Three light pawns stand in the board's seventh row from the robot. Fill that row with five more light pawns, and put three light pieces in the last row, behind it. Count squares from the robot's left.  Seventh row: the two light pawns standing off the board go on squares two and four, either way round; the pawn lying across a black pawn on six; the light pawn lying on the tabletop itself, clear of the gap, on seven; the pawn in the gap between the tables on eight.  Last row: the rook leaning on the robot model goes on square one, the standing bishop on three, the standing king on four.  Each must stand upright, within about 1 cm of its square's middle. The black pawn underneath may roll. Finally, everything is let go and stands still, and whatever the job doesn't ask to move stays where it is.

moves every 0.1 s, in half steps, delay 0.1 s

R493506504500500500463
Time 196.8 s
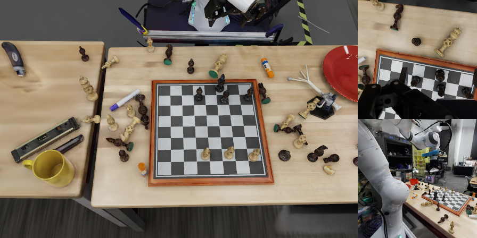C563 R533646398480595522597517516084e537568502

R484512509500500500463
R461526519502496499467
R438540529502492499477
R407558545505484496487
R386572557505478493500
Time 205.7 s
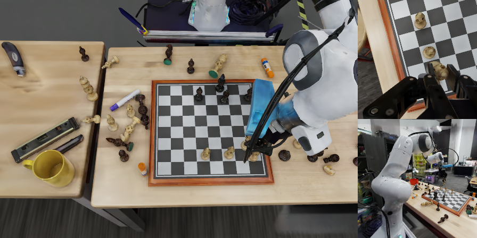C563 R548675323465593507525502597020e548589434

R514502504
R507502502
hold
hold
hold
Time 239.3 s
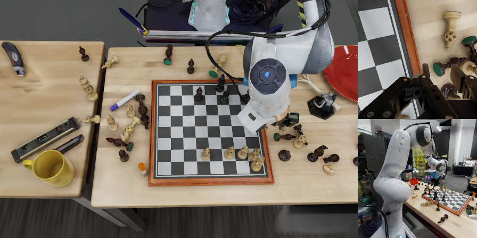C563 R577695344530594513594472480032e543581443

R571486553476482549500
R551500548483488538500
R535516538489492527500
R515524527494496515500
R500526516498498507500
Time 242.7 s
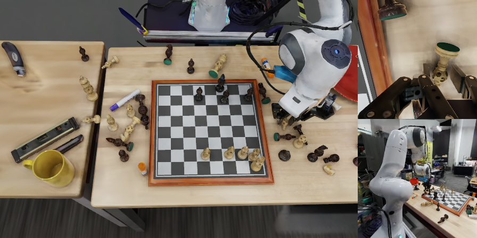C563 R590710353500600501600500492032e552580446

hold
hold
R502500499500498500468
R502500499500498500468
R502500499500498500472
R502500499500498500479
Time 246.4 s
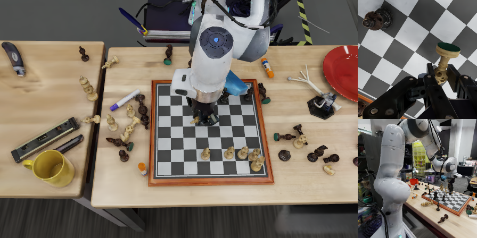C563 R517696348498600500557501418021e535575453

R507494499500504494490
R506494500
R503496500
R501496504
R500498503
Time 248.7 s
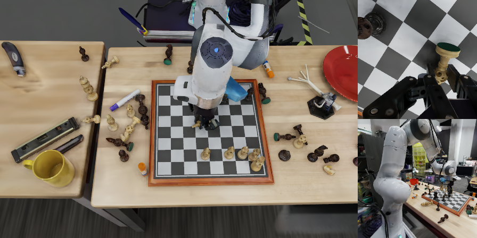C563 R519703348498600501557501418021e536577449

R493510501495500507490
R494506502495500507490
R496504501495500504490
R496504501495500504490
R496504501495500504490
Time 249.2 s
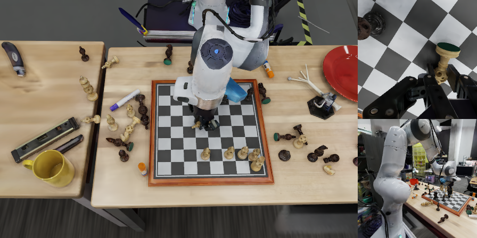C563 R519704348498600500557501418021e536577449

R494504502497500505490
R497502503
hold
R501500504
R501500504
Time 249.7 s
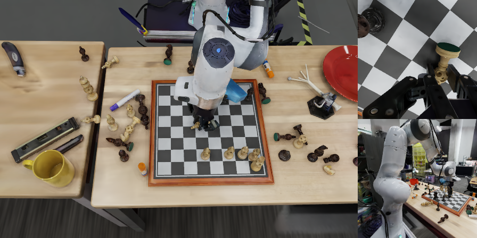C563 R518704348496600499558501418021e536577449

R501500504
R501500504
R501500504
hold
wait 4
R501500502500500500514
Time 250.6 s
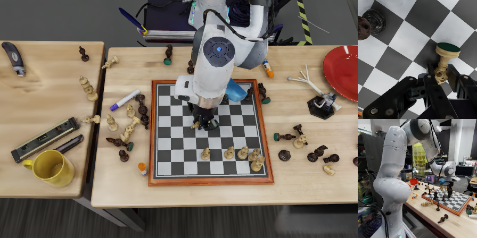C563 R518704348496600498557501418021e536577449

R500500500500500500514
R500500500500500500514
R500498497500500500506
R500496494
R500494494
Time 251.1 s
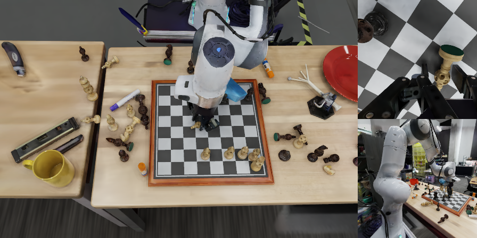C563 R518705349496600499557502418035e536577449

R500494494
R500496494
R500496494
R500498494
R499500496
R500490497
R500482500
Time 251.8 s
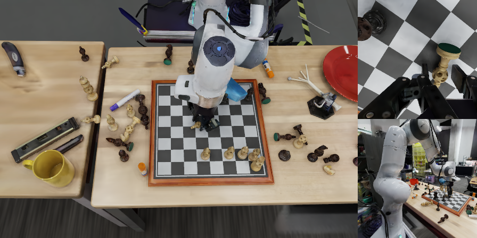C563 R518704348496600498557501418034e536576450

R497464500505502490500
R494448500510504481500
R486450496520506462500
R481460490526508444500
R475476482531508432500
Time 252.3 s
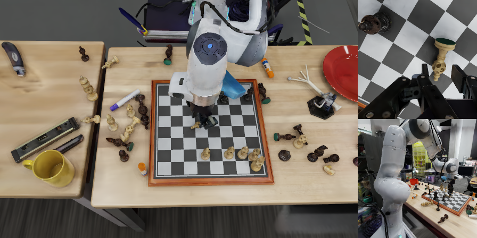C563 R517697349505600504554501416034e534577449

R473492471535508426500
R476506463536508428500
R480514454533506430500
R484516453529504439500
R487514453526502444500
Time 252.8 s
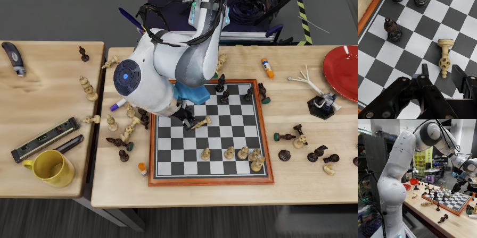C563 R512691350546585524545501411034e524587436

R487510456521502454500
R487506456516500460500
R492512462511500470500
R499516467508502478500
R508520475503502485500
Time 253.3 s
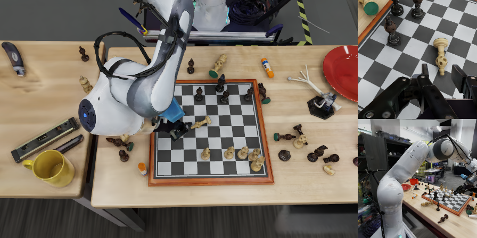C563 R509692347565568534544502410034e513603424

R516520481501502489500
R516512484499502493500
R514506486499502493500
R510504487499504493500
R508504488499504493500
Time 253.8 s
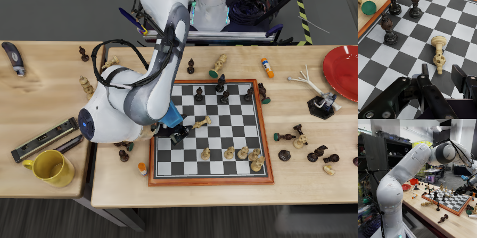C563 R509694346567566535545502411034e511607422

R508504488499504493500
R508504488499504493500
R505506490
R502506493
R499504496
hold
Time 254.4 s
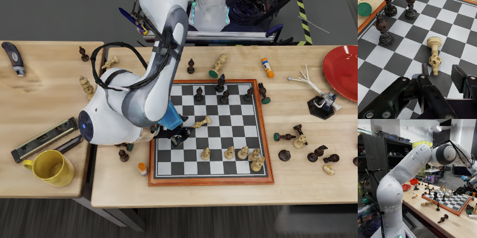C563 R511695344569564534543501410034e511609421

hold
hold
hold
hold
hold
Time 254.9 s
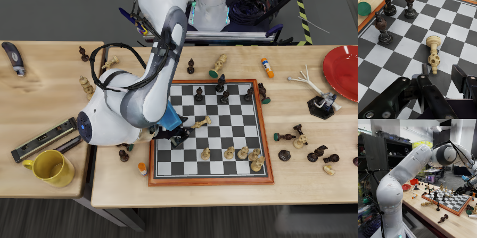C563 R510695344569564534543500410034e510609421

hold
R508504506
R515510508
R526520515
R534528518
R537530519
R533524517
R527518516495502504500
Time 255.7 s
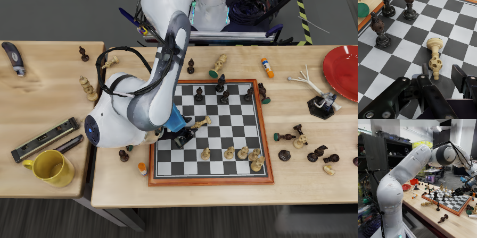C563 R514699346570562536544502410034e511609421

R521512516493502504500
R519510516493502504500
R519508516494502502500
R516508516494500502500
R514508514493500501500
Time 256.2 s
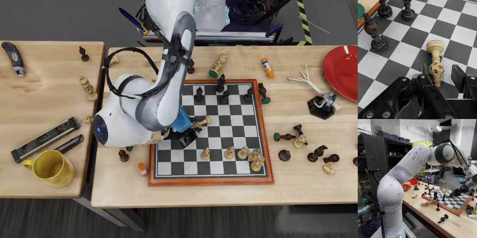C563 R517701347570562535543503410034e513607421

R515510511491500502500
R512508511491500502500
R509504511491498502500
R508502509493498501500
R504500507493498501500
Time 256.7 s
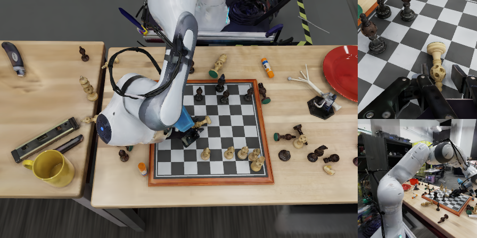C563 R519703348570562535542503409034e514606422

R504500507493498501500
R504500507493498501500
R504500507494498502500
R504500507
R502502506
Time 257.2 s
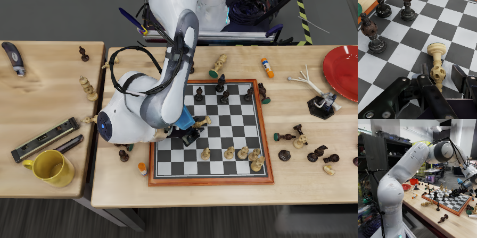C563 R519702348570564533543501410034e514605422

R501502504
R497504503
R496504501
R494502500
R496502498
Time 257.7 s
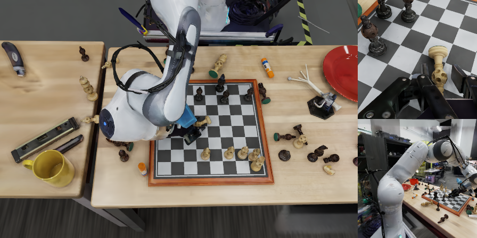C563 R520703349569564533543500410034e515603423

R496502498
R496502498
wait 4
R499502498500500500466
R499502498500500500466
R499502498500500500469
R499502498500500500479
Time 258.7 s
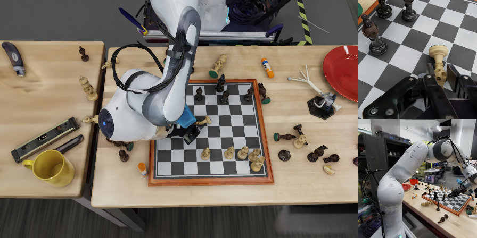C563 R520703349569564533543500410021e515603423

R499502498500500500480
R499502498500500500480
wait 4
R500490500
R500480500
R498456491497498500490
R494432484494498500490
R493430480476488497490
R492434478458480494490
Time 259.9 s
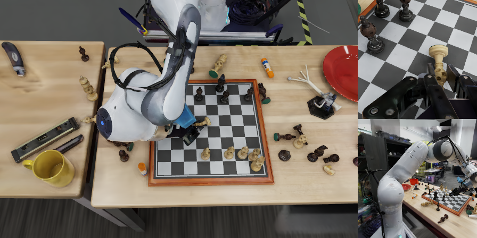C563 R519700346569565532543498410020e515603423

R493446482441472492490
R493458482431468493490
R499466490427466494490
R505470496425466495490
R510470499424464496490
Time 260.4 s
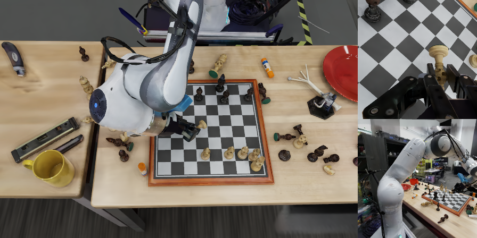C563 R515692339564575518561465429020e516597428

R513468500422464498490
R513468502422462501490
R513468502423462505490
R511470504424460509490
R511470504425460511490
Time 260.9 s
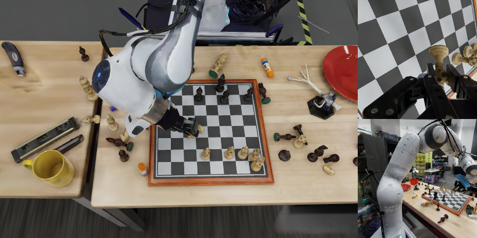C563 R513690334560580497576442472020e518588437

R511470504425460514490
R508472504425460516490
R507472505426460521490
R505472503428460524490
R505472503430462528490
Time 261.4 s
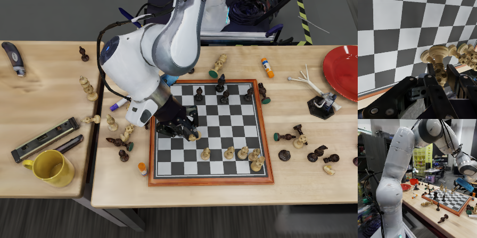C563 R513686330555580475583450523020e520581444

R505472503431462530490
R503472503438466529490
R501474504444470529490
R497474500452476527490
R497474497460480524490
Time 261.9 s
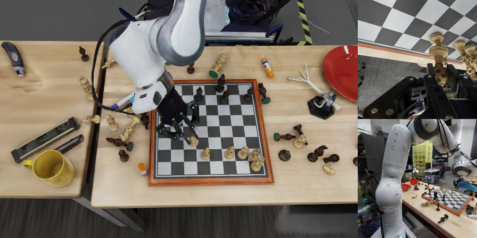C563 R512683326549575456580482558020e522578449

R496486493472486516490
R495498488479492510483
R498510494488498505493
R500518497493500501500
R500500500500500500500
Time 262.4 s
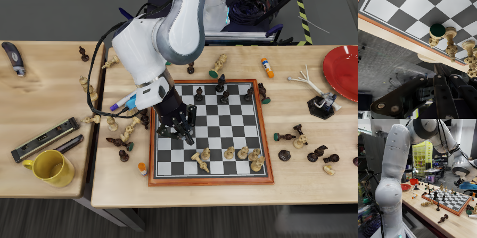C563 R511682323547573449575498566000e523578450

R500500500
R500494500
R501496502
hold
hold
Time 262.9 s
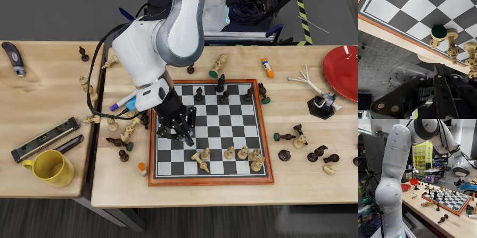C563 R510683322547573449575499567000e522578449

R506498498503502500533
R509500492504502502533
R516500484515506508529
R519502479523510512520
R525504471537516519510
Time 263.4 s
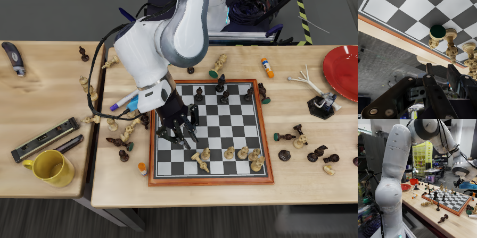C563 R512683322545575452575498567027e523578448

R530504464545520525500
R529504460551526533500
R528506456554530536500
R526508460552530534500
R520508462550530534500
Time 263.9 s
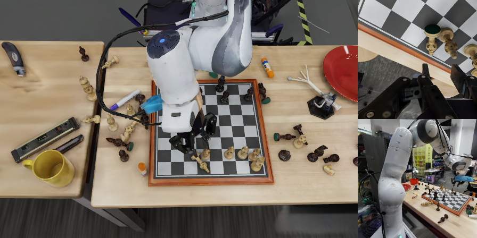C563 R518683317524594474582495556033e528581443

R512512464543526532500
R507512465537524529500
R507522471529520522500
R506530474523516518500
R501532483515512511500
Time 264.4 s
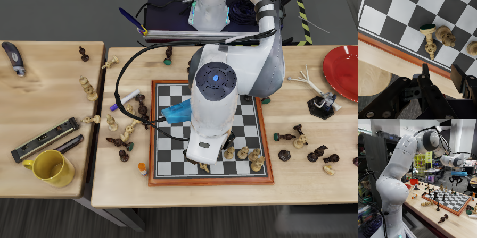C563 R522685312504600496590498544033e533590432

R499526490509508508500
R497514497507506505500
R498502501505504503500
R500494503
R501494504
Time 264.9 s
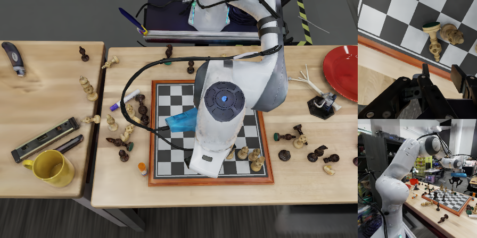C563 R522690310501600499591499542033e534595427

R502494506
R502496506
R502498506
hold
hold
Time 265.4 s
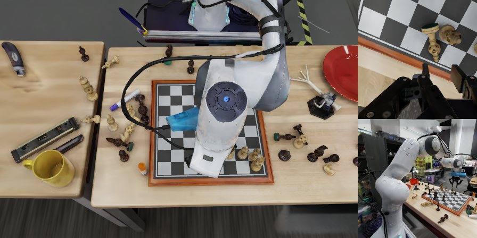C563 R522689311500600501591500541033e535595427

hold
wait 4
R500506503
R498514504
R495534510
R493550514497502500500
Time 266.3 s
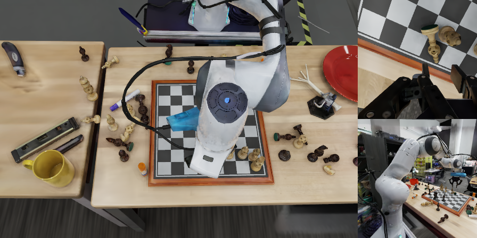C563 R522690311500600502592500540033e535595426

R493546514
R495546510
R496540508
R497536505
R498534504496502498500
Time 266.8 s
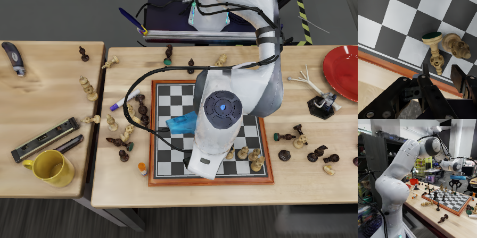C563 R521698313499600502592500540033e535596425

R500524503
R501520502
R500518500495502497500
R501520502495502497500
R501520502495502497500
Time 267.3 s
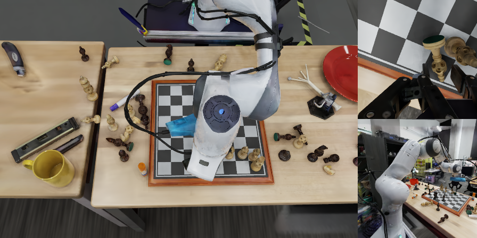C563 R521702313499600503592500540033e535597424

R501520502495502497500
R503518500495502497500
R503514500495502497500
R503508500495502497500
R503506500495502497500
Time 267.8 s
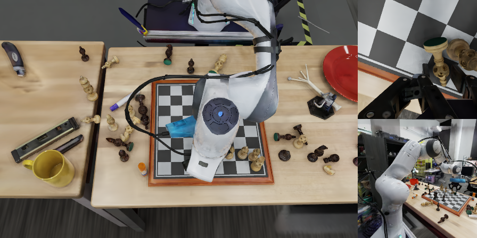C563 R520705313499600503592500539033e535598424

R503504500495502497500
R503504500495502497500
R504502502
R505500503
R507498505
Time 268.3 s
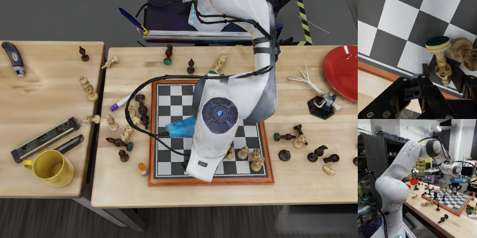C563 R520705313499600501592501539033e535598424

R505498506
R505498506
R504498505
R503498503
hold
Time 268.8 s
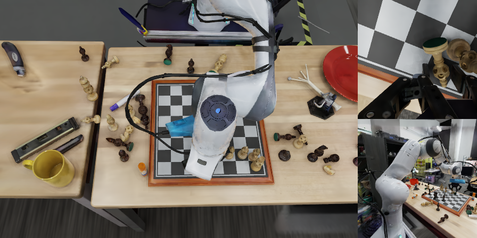C563 R521706313500600500592500538033e534597425

hold
hold
hold
R499498498500498500467
R499498498500498500467
R499500498500498500471
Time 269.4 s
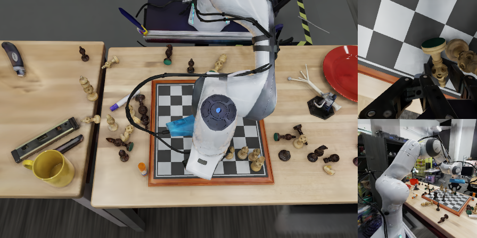C563 R521705313500600500592500538025e534597425

R499502498500498500479
R500502500500498500479
R500502500500498500479
hold
hold
hold
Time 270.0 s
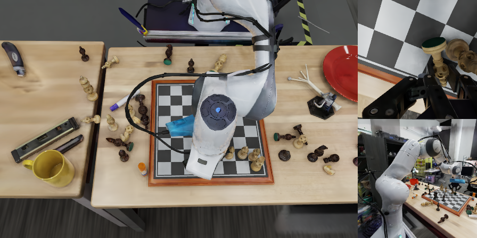C563 R521705313500600500592500539021e534596425

hold
R499492498
R497482497
R493454495
R491428492
R488392492503492500490
R488366495503482500490
R488366502503462500490
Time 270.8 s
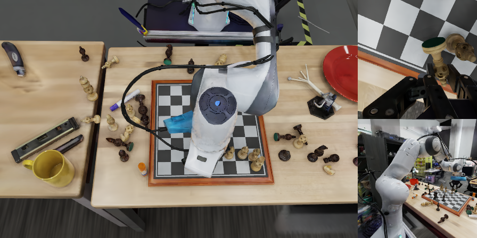C563 R520696312501600499591500541021e534594427

R489378512503444503490
R487414532503436503490
R486442548504434505490
R484482568504430505490
R484510587504426505490
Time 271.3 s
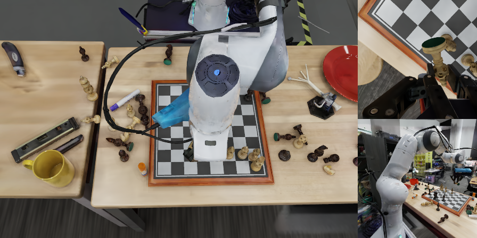C563 R519677315503600499571499570021e532588433

R483532595502422506490
R483540595500420506490
R485542591498424504490
R486540585495428504490
R485542578495438504490
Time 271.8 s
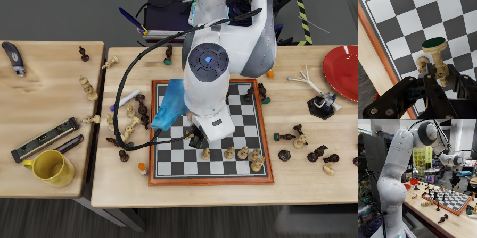C563 R517683328503600502533497594021e531582441

R485544575497448505490
R486544561497464505490
R489546549497478505490
R489534530497490505490
R490524516497494505490
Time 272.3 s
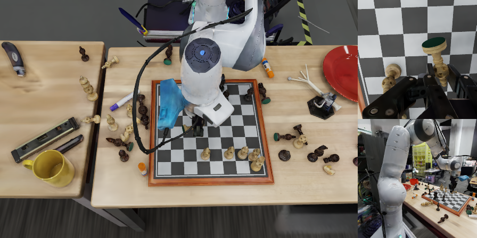C563 R516693340503600502503498600021e530578447

R490508506497496505490
R490498501
R490492498
R489490496
R489490496
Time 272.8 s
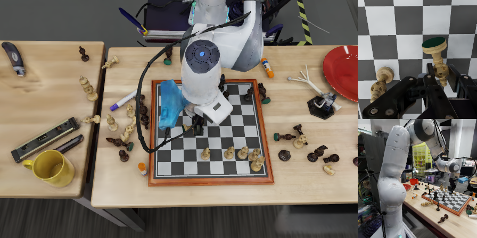C563 R516697343503600501501499600021e530578447

R492492499
R494496500
hold
hold
hold
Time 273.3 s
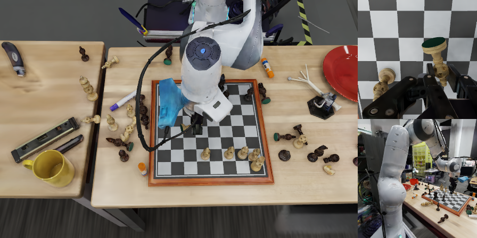C563 R515696343501600500500500600021e530577448

hold
R502508499
R502514499502504499490
R503526497502506496490
R502534496502506496490
R502538493502506496490
R504534492500506494490
R505532490500506494490
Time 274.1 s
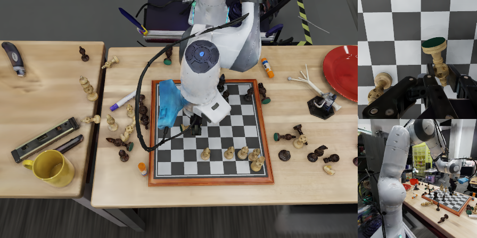C563 R514699343501600501501499600021e530578447

R507528489500504494490
R508528491500504494490
R509524489500504494490
R509522489500504494490
R508520491500504494490
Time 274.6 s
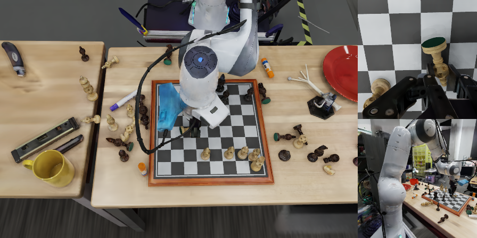C563 R514703343501600501502499600021e529579445

R507516489500504494490
R507514489500504494490
R507512489500504494490
R507510489500504494490
R508510488500504494490
